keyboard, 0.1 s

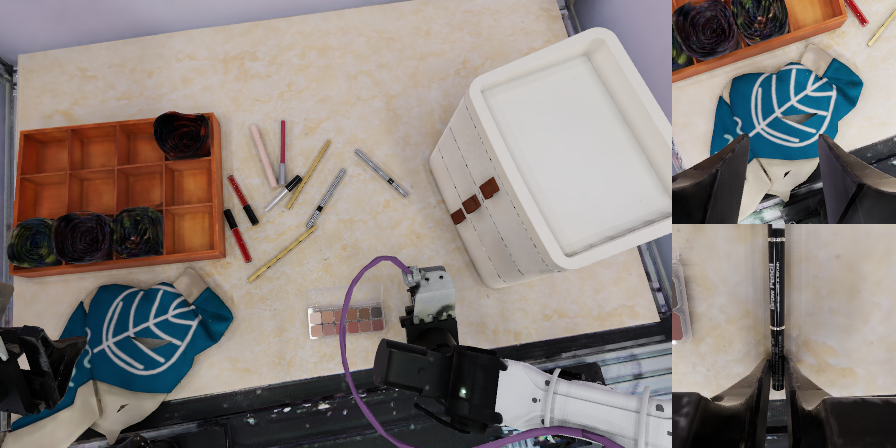R 143 746 -15, -3 89 45, 99 -4 14, 10. L -323 507 -12, 13 71 69, 98 1 -19, 49. Camera 764, 0 97 23, 100 0 0

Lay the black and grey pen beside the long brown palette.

R> x10
